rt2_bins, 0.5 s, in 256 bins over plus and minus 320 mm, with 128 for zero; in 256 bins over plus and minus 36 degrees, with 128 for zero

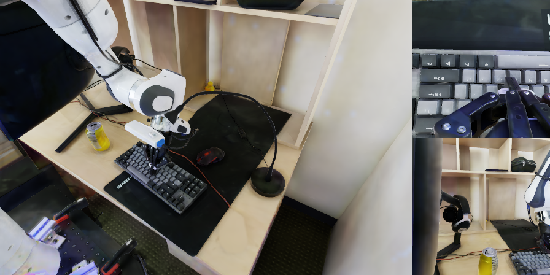R 404 -14 45, -43 3 -90, 6 100 0, 0. Camera 92 -466 635, 62 44 -65, 58 -81 0

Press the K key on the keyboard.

0 128 128 136 128 128 128 255
